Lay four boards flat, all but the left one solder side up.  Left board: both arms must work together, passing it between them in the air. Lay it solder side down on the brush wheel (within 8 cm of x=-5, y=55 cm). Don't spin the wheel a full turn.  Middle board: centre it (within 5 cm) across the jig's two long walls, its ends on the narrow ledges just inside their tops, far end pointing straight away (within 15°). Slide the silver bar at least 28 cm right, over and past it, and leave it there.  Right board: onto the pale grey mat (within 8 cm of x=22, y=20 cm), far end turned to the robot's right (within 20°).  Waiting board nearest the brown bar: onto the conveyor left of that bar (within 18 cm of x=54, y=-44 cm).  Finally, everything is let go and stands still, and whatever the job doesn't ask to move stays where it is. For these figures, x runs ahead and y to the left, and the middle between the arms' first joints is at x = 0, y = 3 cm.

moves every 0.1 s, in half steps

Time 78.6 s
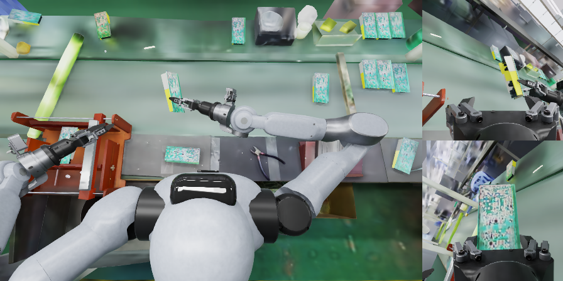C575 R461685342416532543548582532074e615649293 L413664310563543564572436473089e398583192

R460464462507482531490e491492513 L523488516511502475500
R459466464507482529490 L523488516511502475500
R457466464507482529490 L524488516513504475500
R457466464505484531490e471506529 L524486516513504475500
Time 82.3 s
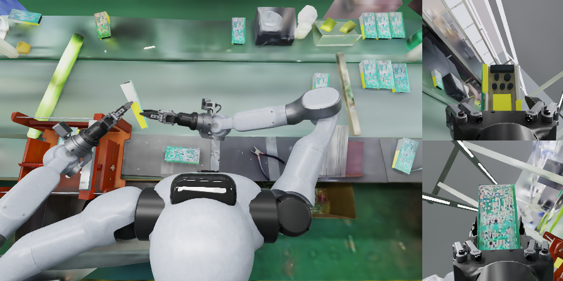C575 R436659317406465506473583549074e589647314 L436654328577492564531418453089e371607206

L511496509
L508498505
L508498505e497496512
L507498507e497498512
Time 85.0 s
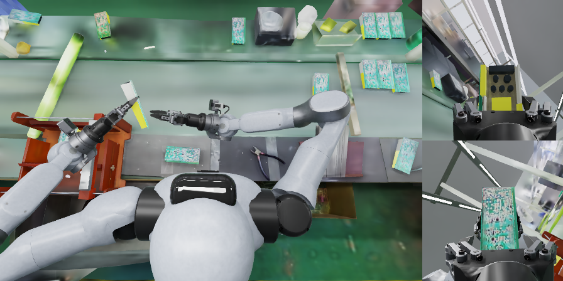C575 R445662317407465506472582549089e595647310 L439653330577492564531418452074e370607207

R555524495e532482479 L488504483497500506490
R544522498 L473508465495498514490
R534518497 L460512454494496520490
R528514497 L459514448492496521490
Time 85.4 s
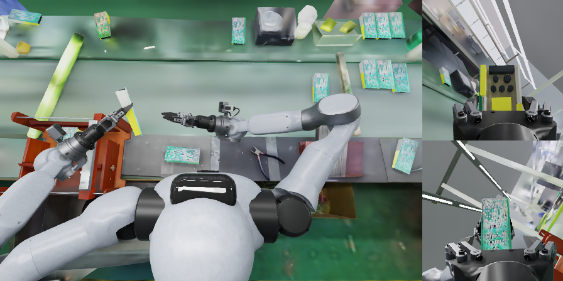C575 R454665317407465506472582549089e601645307 L433655323576501565540420455074e377600201

R522510496 L457514446490496521490
R516510498e504486496 L457514446490496521490e569434469
R512508497e500484500 L455514445492494521490e571438477
R510506499 L453514445492494521490
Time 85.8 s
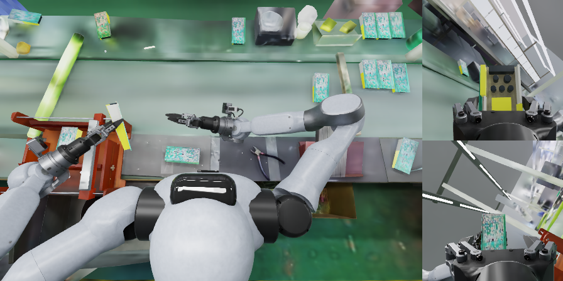C575 R457666316406465506472582549089e602643306 L426657312574515566551424460074e390589194

R506504501 L453512445490494521490
R504502500 L453514445490494521490
L453512445492494521490
L453512445490494521490
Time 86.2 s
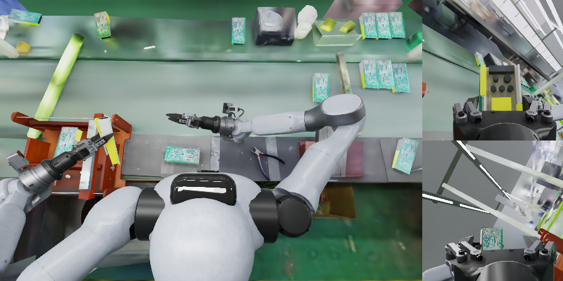C575 R457667316406465506472582549089e602643306 L416659299568532566565431467074e405581189

L453512445490494521490
Re496488504 L453512445492496521490
Re493488505 L453510443492496521490
L453510443490494521490e553500471
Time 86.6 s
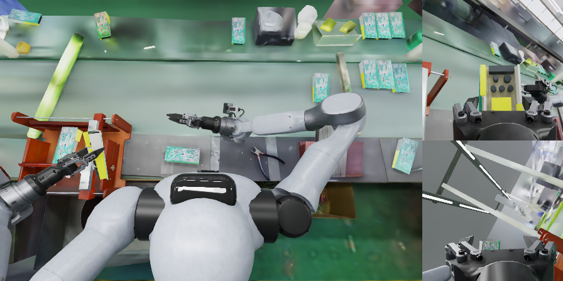C575 R458667316406465506472583549089e602642306 L408662287560547565576440473074e417577186

L453512443492494521490e549506469
L455508445494494520490
L457512444492494519490
L458514442492496519490
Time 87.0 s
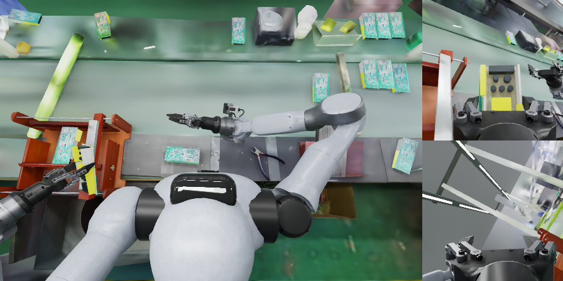C575 R458667316406465506473583549089e602642306 L400664277552557564583449478074e425577182

L458516442494496518490e532508481
L458518442494496518490e528512479
L462518442494496516490
L464520440494498516490
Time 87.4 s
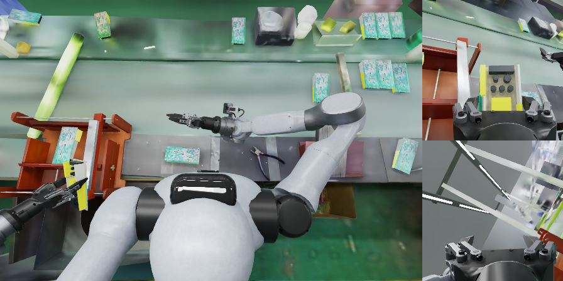C575 R458667316406465506472583549089e601641306 L392667265543566561589459481074e431578179

L466524438497498514490
L466522440497498512490
L468522439497498512490
Re494492503 L470522437497498512490e516494504
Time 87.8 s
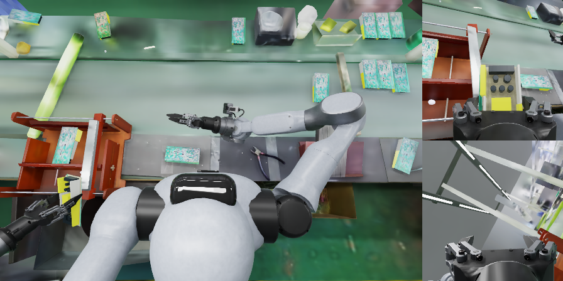C575 R458667316406465506472583549089e601641306 L385673251536572559593469481074e434580176

Re494490503 L472520435497498512490e513488509
L475522431495498512490
L477522431495500510490
L478522434497500510490e501492508
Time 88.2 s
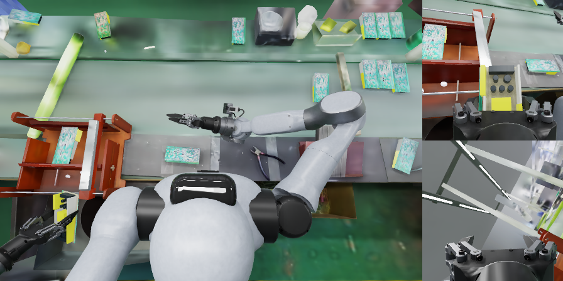C575 R458667316406465506472583549089e601640307 L381677238531576557595476481074e436580176

L478530438497500510490e494484518
L478538438493500509490
L481550448493502509490
L482556456495502510490e473494511
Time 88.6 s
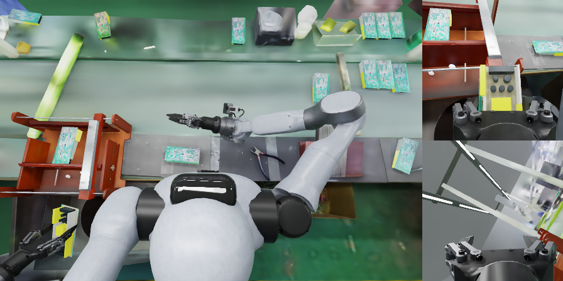C575 R458667316406465506472583549089e601640307 L377685227525580554596483480074e434579177

L487562469495502508490e460486522
L491566471491502505490
L492568481493504505490
L491570489495504506490e455506508
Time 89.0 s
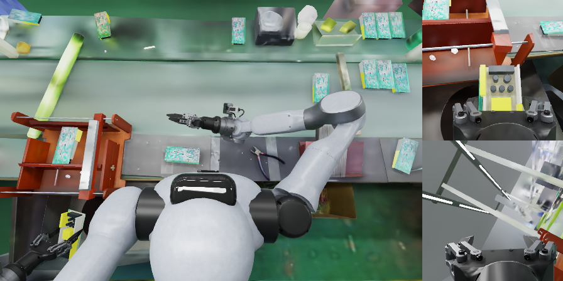C575 R458667316406465506472583549089e601640307 L374699222522584550597488478074e427580179

L495572493495504506490e453504511
L499572492493504505490
L496570498495504506490
L496572502496504504490
